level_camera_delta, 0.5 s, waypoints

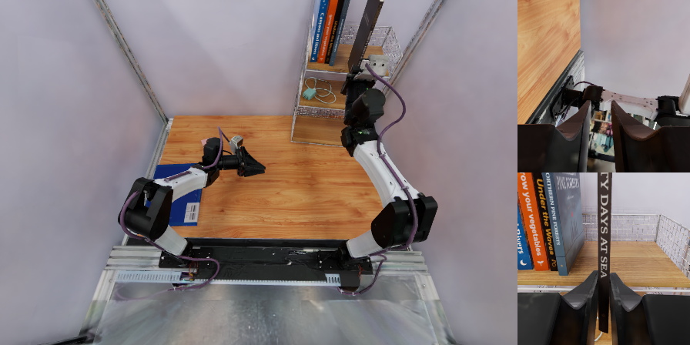R 303 391 610, 15 -39 91, 98 -2 -18, 8. L 2 667 413, 96 20 19, 20 -98 6, 15. Camera 864, -1 86 51, 100 1 0

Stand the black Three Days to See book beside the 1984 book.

R479492562512497495492 L500500500500500500501
